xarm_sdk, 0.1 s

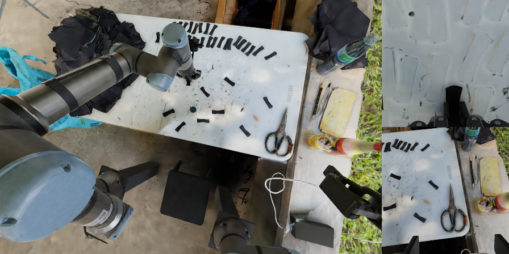R 377 -368 404, 45 -1 -89, -2 -100 0, 88. L 625 91 9, 0 0 -100, 11 -99 0, 17. Camera 358 -104 724, 6 16 -99, 30 -94 -13
right.set_servo_cartesian([377.0, -368.4, 403.7, 179.7, -27.0, -0.9])
right.set_gripper_position(850)
left.set_servo_cartesian([625.1, 90.8, 9.1, -179.9, 0.1, 6.6])
left.set_gripper_position(164)

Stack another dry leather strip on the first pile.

left.set_servo_cartesian([624.6, 91.6, 21.1, -179.9, 0.1, 6.5])
left.set_gripper_position(100)
